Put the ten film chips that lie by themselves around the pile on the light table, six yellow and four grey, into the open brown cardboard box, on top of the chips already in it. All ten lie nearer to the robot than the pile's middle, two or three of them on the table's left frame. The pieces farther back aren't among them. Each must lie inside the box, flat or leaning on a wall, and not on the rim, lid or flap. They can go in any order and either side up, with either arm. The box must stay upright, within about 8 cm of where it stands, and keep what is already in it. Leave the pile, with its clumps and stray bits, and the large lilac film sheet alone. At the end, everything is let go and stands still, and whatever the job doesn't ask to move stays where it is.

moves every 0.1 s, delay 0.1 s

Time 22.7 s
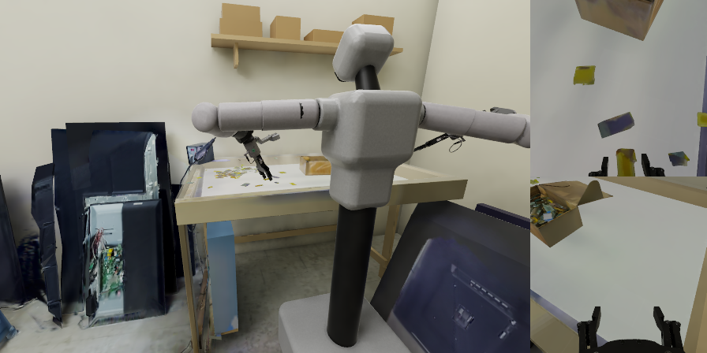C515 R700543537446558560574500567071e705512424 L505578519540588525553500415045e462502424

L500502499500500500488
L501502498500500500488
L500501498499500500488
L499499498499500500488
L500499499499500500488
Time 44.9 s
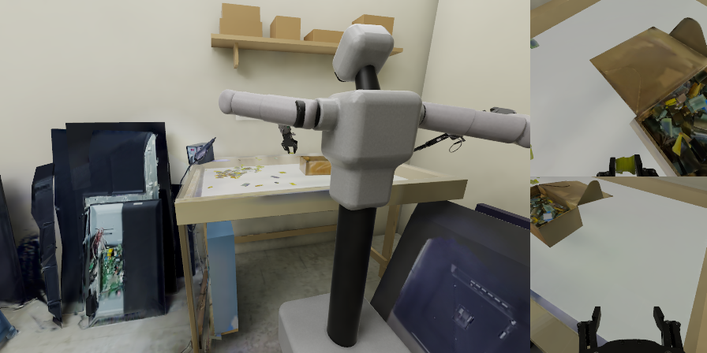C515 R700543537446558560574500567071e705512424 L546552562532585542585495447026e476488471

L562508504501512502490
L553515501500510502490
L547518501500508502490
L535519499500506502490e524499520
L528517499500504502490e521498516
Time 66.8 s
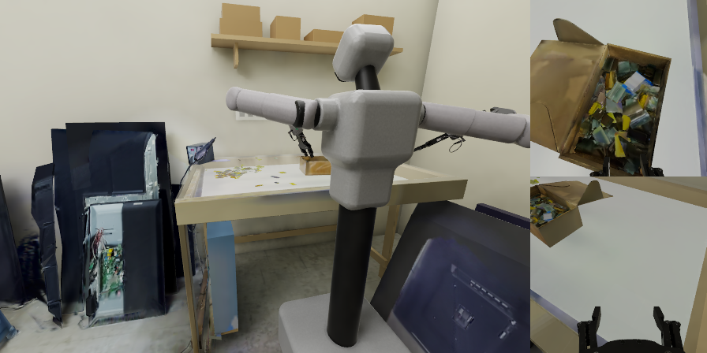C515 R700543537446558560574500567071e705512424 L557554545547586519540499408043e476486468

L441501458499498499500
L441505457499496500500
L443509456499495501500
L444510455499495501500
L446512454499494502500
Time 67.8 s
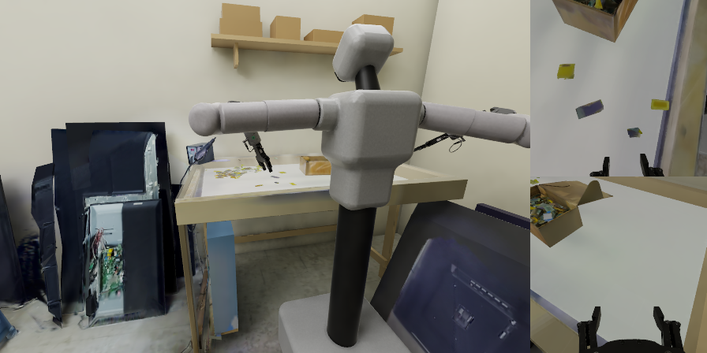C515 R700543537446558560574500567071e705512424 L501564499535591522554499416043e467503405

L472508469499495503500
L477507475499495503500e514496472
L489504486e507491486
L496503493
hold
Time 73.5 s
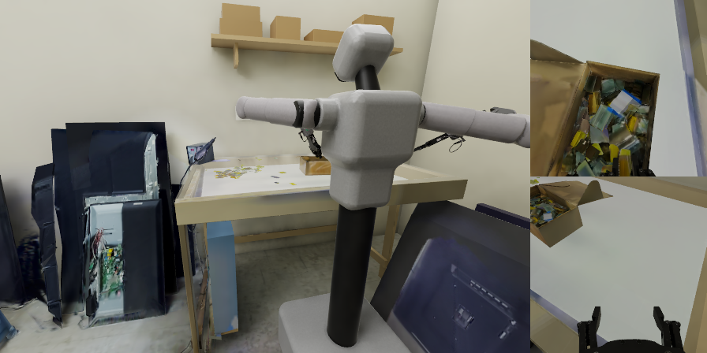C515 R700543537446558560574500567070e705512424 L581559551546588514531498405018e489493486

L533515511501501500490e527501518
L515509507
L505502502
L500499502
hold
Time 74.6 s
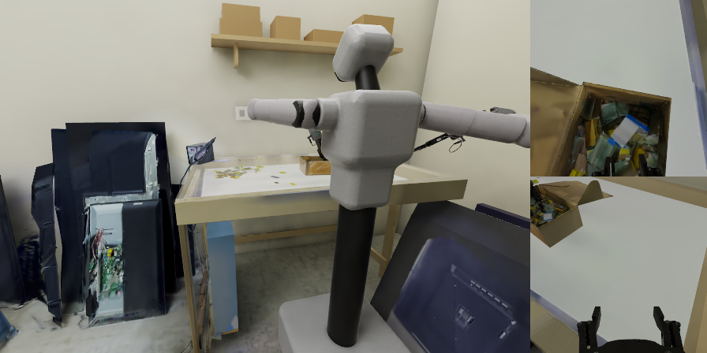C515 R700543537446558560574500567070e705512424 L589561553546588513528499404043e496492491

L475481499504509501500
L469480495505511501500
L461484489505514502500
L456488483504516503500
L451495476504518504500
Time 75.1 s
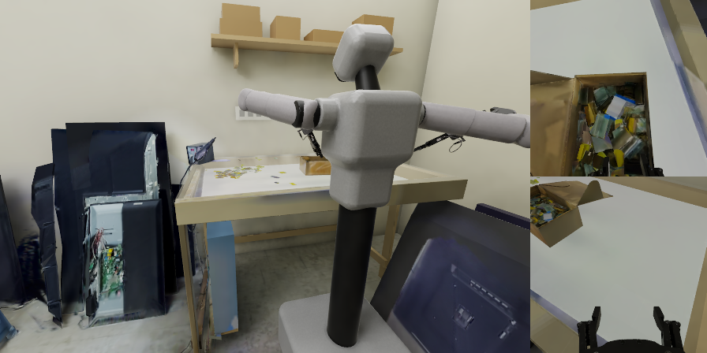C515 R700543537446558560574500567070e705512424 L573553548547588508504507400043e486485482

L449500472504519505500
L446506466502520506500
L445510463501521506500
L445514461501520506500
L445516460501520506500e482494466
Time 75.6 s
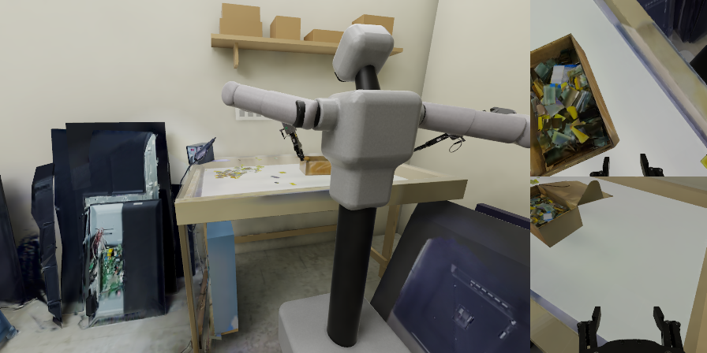C515 R700543537446558560574500567070e705512424 L546557530538592495464510407043e474482466

L448516460500520506500e486492469
L448516461499520507500
L454514463499518506500
L458512466499516506500
L466509472498513505500e496492483
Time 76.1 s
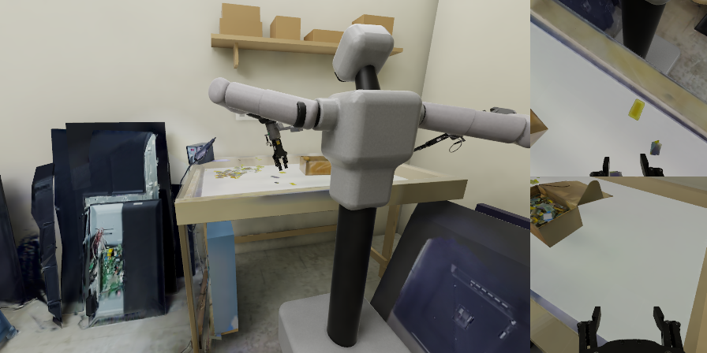C515 R700543537446558560574500567070e705512424 L521565510523596483432503427043e468481453

L474506478498510504500e500488488
L485502489499505503500
L495500497
hold
hold
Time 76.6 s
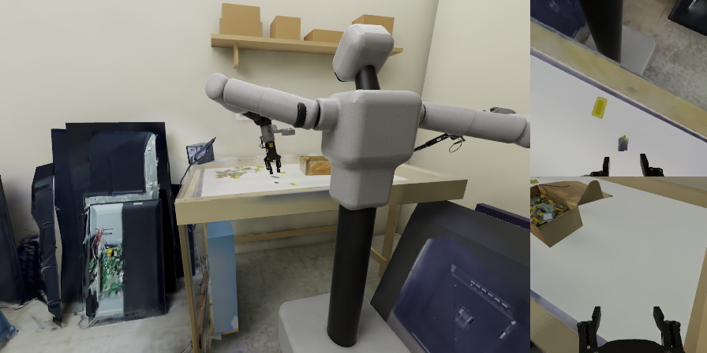C515 R700543537446558560574500567070e705512424 L514566505518596479426500433043e467479449

L501508499500503500491
L503517498500505500491
L504522495499506500495
L505523494499507500500
L505519495499506500500
L504515495499505500500
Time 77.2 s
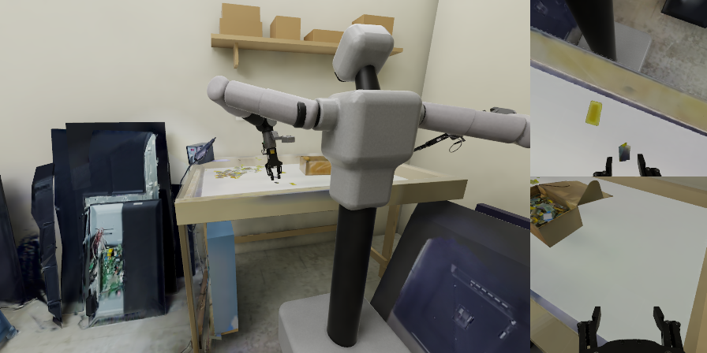C515 R700543537446558560574500567070e705512424 L516575503516596478419500441035e468481452

L502511497500503500500
L502508497500502500500
L501504498
L501502498
L501502498
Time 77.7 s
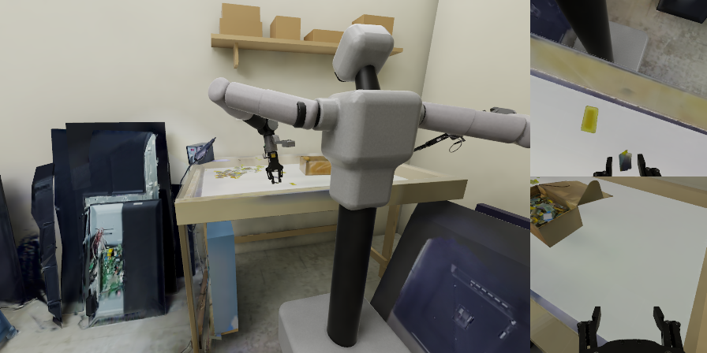C515 R700543537446558560574500567070e705512424 L516578503515596478417500444035e468482454

L501502498
L501502498
L501502498
L501502498
L501502498
L501502498
L501502498
L501502498
L501502498
L501502498
L501502498499500500494
L501503498499500500494
L500503498499500500488
L499503498499500500488
L499501498499500500488
L498499499500500501489
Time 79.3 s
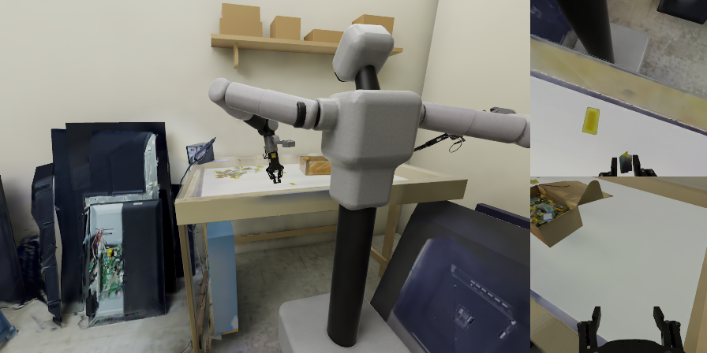C515 R700543537446558560574500567070e705512424 L517579502516596477417500444018e468482454

L499498500500500500491
L500498500500500500491
L500499501500500500494
L500499502500500500494
L500499502500500500504
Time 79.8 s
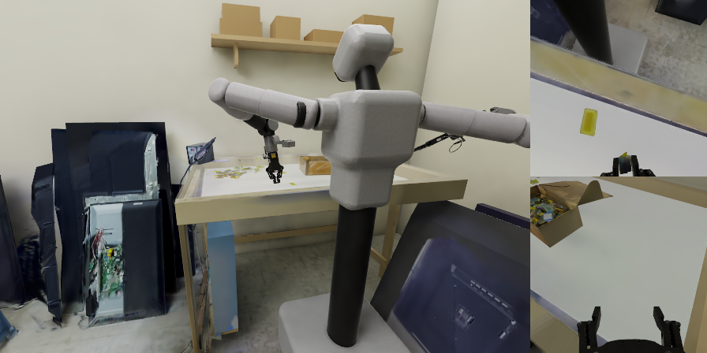C515 R700543537446558560574500567070e705512424 L517578502515596476417499444017e468481454

hold
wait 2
L506490507501497499490
L513481514502494497490
L521476525503492496490
L527475532503490496490
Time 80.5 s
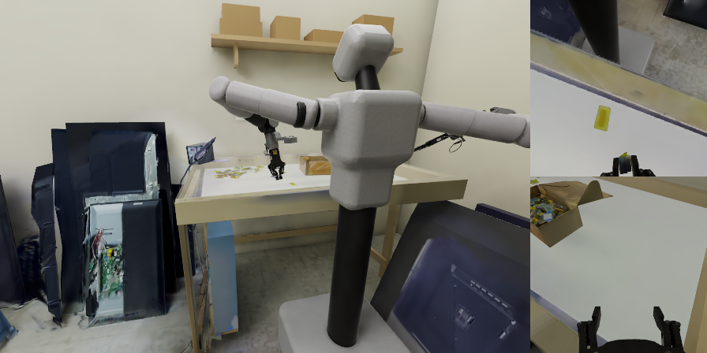C515 R700543537446558560574500567070e705512424 L522572507521595479422503437017e470479457

L534473539503489496490
L539472543502488496490e521480528
L543473545501487496490e527479532
L542475546501486498490
L543479546500486498490
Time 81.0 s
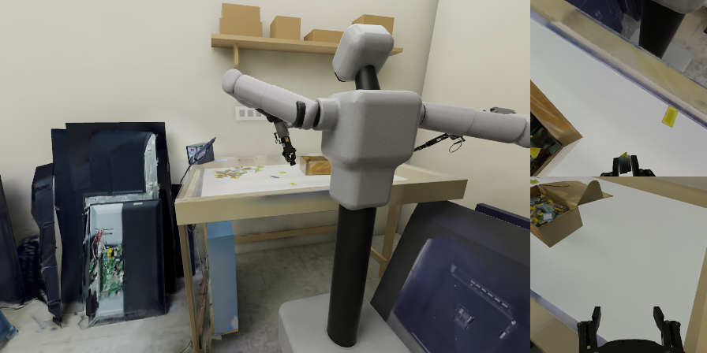C515 R700543537446558560574500567070e705512424 L542558528532594487440510420017e481473470

L545482545498486497490
L544491542497487497490
L543499539497487498490e540500533
L539510534496488499490e540504531
L532518530495489500490
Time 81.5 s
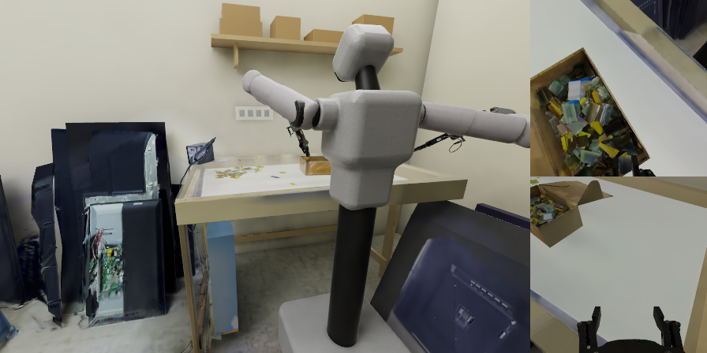C515 R700543537446558560574500567070e705512424 L565554549540591491462507408017e497472485

L526521523495491500490
L522520518496493500490
L512512509498496500490
L504505502
hold
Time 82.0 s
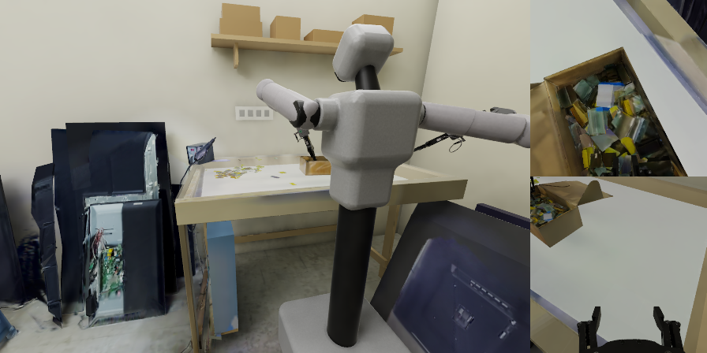C515 R700543537446558560574500567070e705512424 L573562556541591490472502404017e507477494

hold
hold
L500500501500500500528
L500499500500500500528
L491491496501502500520
L482483493502504500500
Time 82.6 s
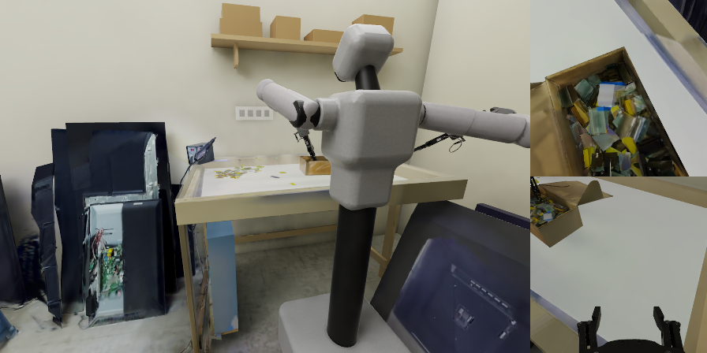C515 R700543537446558560574500567070e705512424 L572561555541591489470502404043e506476492

L470478491504506501500
L464479487504508502500e480478480
L455489484504509503500e478482478
L449498482504509504500
L445507478502509504500
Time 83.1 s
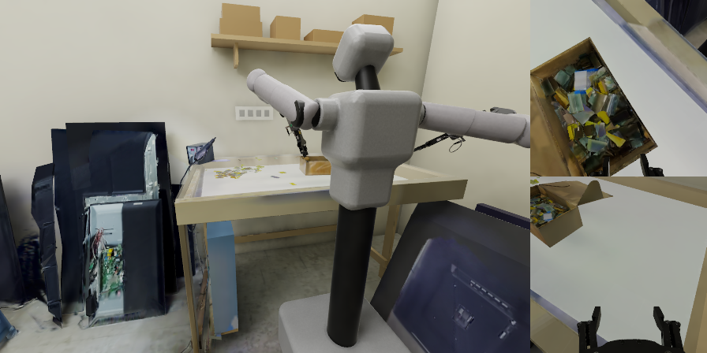C515 R700543537446558560574500567070e705512424 L553554549536593490456507410044e496470484

L444512476501510504500
L444516475500510504500
L445517475500509504500
L449517476499509504500
L453516476498508504500
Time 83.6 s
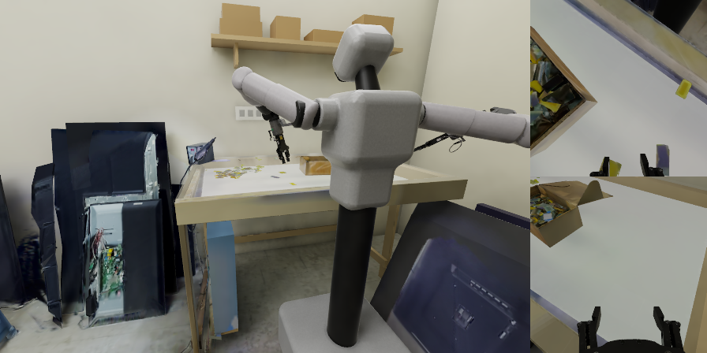C515 R700543537446558560574500567070e705512424 L525562536526595485439504421044e484471474

L461513480498506504500e484510486
L468511483498505503500e486510489
L485506491499503501500
L495502497
hold
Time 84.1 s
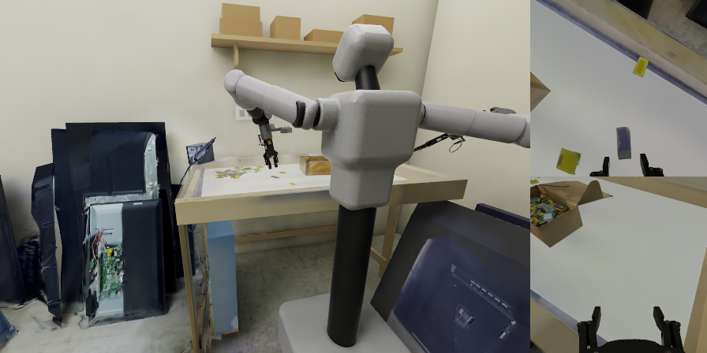C515 R700543537446558560574500567070e705512424 L513566530521596482433500425044e479474469

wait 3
L501509498
L503517497
L505522495
L506522495
L505518496
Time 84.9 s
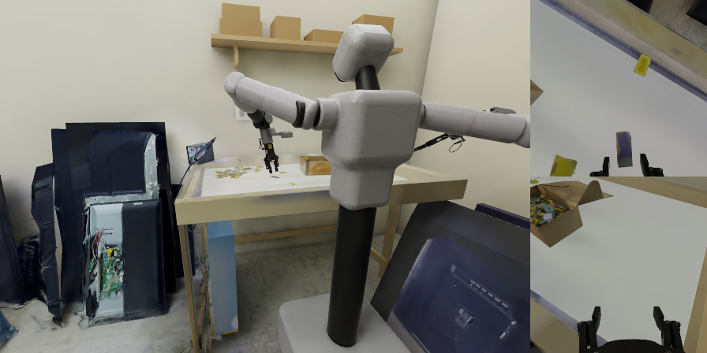C515 R700543537446558560574500567070e705512424 L514574529520596482433500426044e478476470

L504515496e497512502
L503510498e496511500
L503507498
L502503499
hold
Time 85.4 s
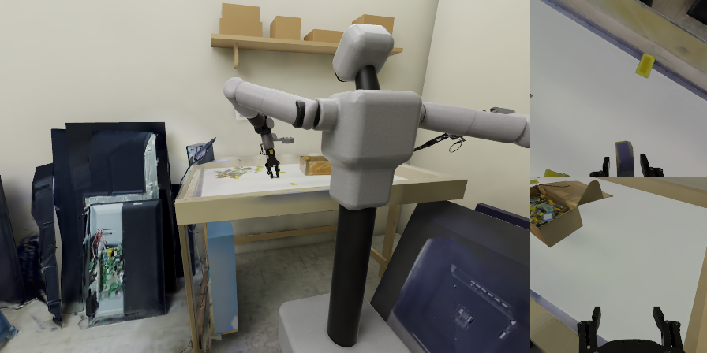C515 R700543537446558560574500567070e705512424 L515578528520596481433499426044e478479471

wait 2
L501503499500500500494
L500504499500500500494
L500504499499500500488
L499503498499500500488
L499502498499500500488
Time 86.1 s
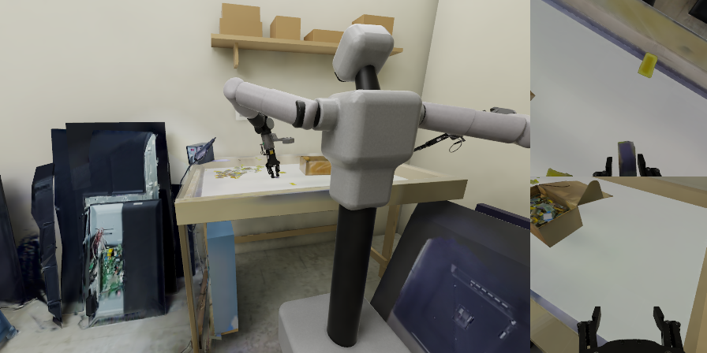C515 R700543537446558560574500567070e705512424 L516578529521596482433500426030e478480471

L498500497499500500488
L498500497499500500488
L499500499500500500488
L500500499500500500494
L500500499500500500494
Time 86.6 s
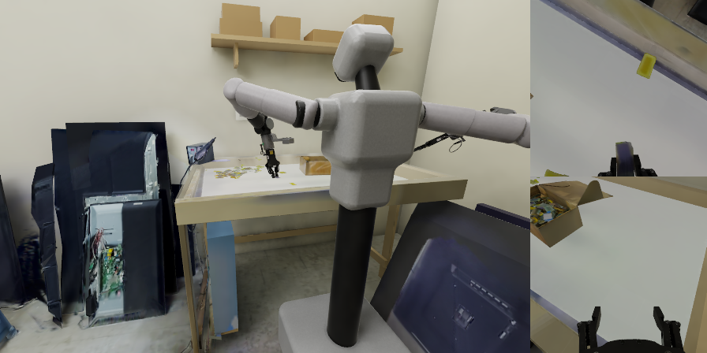C515 R700543537446558560574500567070e705512424 L516579528521596481433500426023e478480471

L500500500500500500494
L499500500500500501504
hold
L508490504501498499490
L517480509502496497490
L530471516503495496490
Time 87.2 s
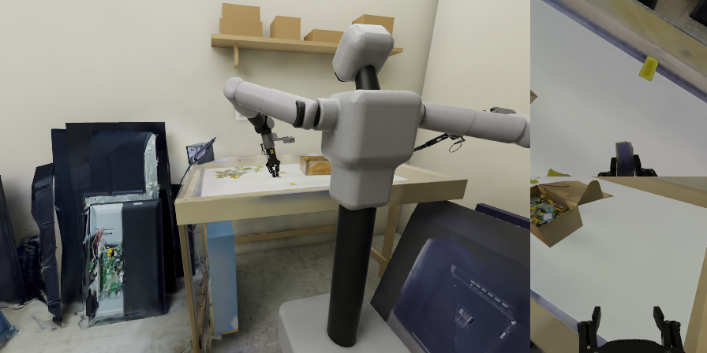C515 R700543537446558560574500567070e705512424 L519575529523596482436502423023e479478471

L537467519503495496490
L545465521503495495490
L549465522502493495490
L552468523501493495490
L554471523501493495490
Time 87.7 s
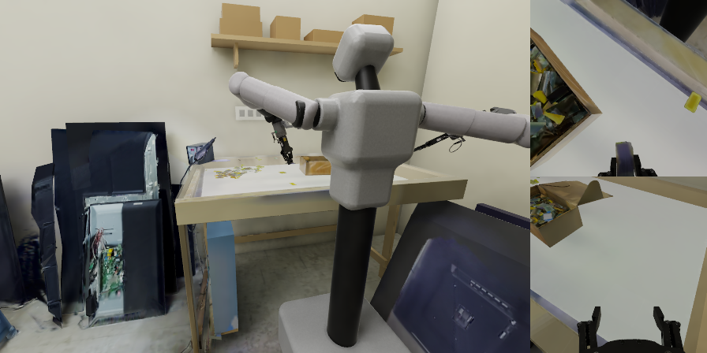C515 R700543537446558560574500567070e705512424 L542559539534593489447509416023e485473476

L554480521500492497490e530487521
L554487520498492497490e534489523
L550497517497493499490
L548505516496493499490
L545511512495494498490
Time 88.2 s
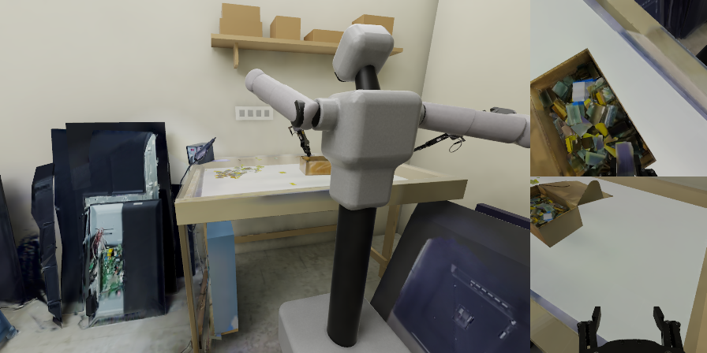C515 R700543537446558560574500567070e705512424 L568554549540591490461507408023e499471487

L540515511496494499490
L531516508496495499490
L526515505496497499490
L514508504
L507502501
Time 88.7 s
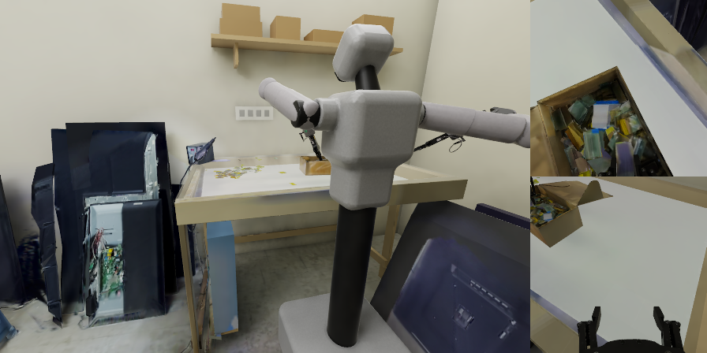C515 R700543537446558560574500567070e705512424 L582561552542590487468501405023e510476494

L502499501
L502499500
L502499500
L502499500
hold
hold
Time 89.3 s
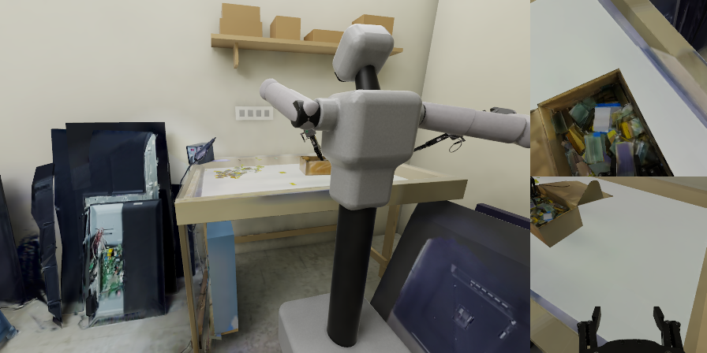C515 R700543537446558560574500567070e705512424 L582561553542590487468501405023e511477495

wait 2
L500499500500500500533
L500499500500500500533
L491492501501497499523
L483484501502495498506
L472480496502492497500
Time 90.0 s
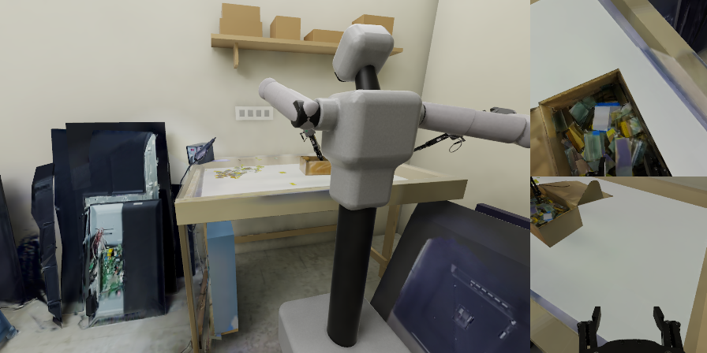C515 R700543537446558560574500567070e705512424 L579558553544589489471502404055e506475492

L467482489500491497500
L460488477499491497500
L458494469499490497500
L456501460499489498500
L455505454499489498500
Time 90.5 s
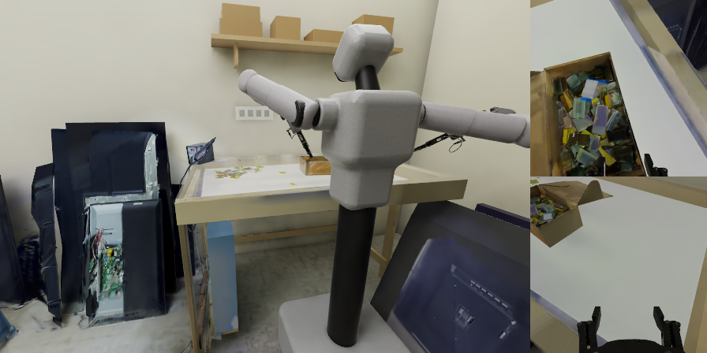C515 R700543537446558560574500567070e705512424 L560554540549587497489502401055e486472474

L456510449498489499500
L458513447498488499500
L463515446499488499500e460530430
L467516447499487500500e466542425
L475514450499488499500
